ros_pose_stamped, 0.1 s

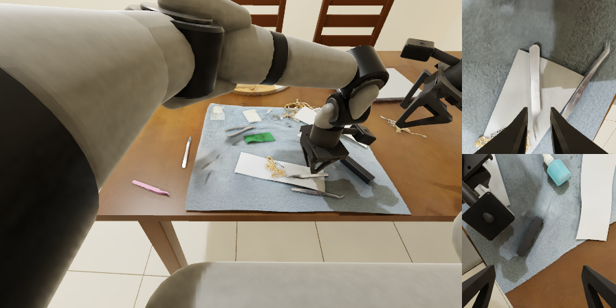R 454 -300 189, 23 37 -90, 84 -54 -1, 78. L 422 -137 54, 0 -2 -100, -99 -17 0, 20. Base. Camera 62 58 469, 69 0 -72, 1 -100 0
right_pose: {position: {x: 0.4539, y: -0.2997, z: 0.1888}, orientation: {x: -0.857, y: -0.465, z: -0.193, w: 0.110}}
right_gripper: {position: 0.0784}
left_pose: {position: {x: 0.4215, y: -0.1367, z: 0.0536}, orientation: {x: 0.765, y: -0.644, z: 0.005, w: 0.006}}
left_gripper: {position: 0.0202}
base: {forward: 0.0000, left: 0.0000, turn_left: 0.000}

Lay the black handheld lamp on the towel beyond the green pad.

right_pose: {position: {x: 0.4523, y: -0.2928, z: 0.1788}, orientation: {x: -0.879, y: -0.436, z: -0.165, w: 0.093}}
right_gripper: {position: 0.0726}
left_pose: {position: {x: 0.4248, y: -0.1336, z: 0.0819}, orientation: {x: 0.766, y: -0.643, z: 0.008, w: 0.005}}
left_gripper: {position: 0.0209}
